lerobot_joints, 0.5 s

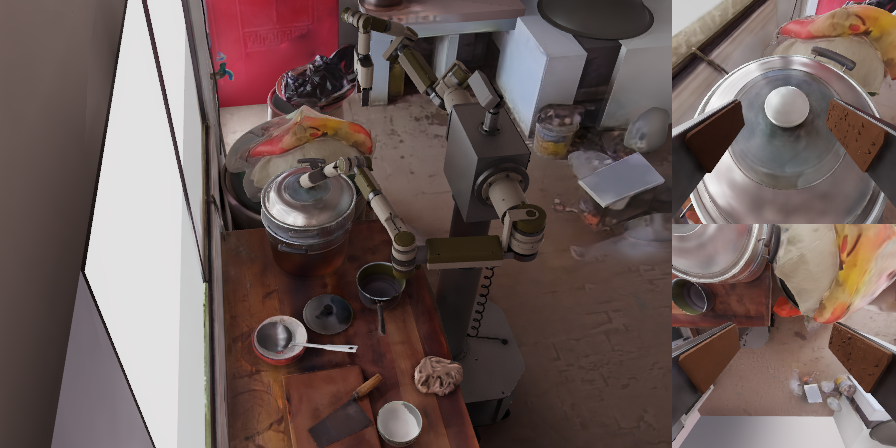R joints -145 -15 107 -69 119 37, 307 -477 560, 0 0 -100, 1 -100 0, 84. L joints 3 98 -70 -74 46 -18, 543 -219 400, 30 -65 -70, -91 -42 0, 76. Camera 735 1571 1932, -11 -71 -70, -99 16 0
{"right_j1.pos": -144.6, "right_j2.pos": -15.5, "right_j3.pos": 106.8, "right_j4.pos": -69.3, "right_j5.pos": 119.1, "right_j6.pos": 36.7, "right_grip.pos": 100, "left_j1.pos": 3.3, "left_j2.pos": 97.6, "left_j3.pos": -70.0, "left_j4.pos": -74.3, "left_j5.pos": 45.6, "left_j6.pos": -17.9, "left_grip.pos": 91}

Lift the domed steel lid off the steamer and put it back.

{"right_j1.pos": -144.6, "right_j2.pos": -15.5, "right_j3.pos": 106.8, "right_j4.pos": -69.3, "right_j5.pos": 119.1, "right_j6.pos": 36.7, "right_grip.pos": 100, "left_j1.pos": 5.9, "left_j2.pos": 101.8, "left_j3.pos": -63.8, "left_j4.pos": -73.5, "left_j5.pos": 44.6, "left_j6.pos": -15.3, "left_grip.pos": 91}
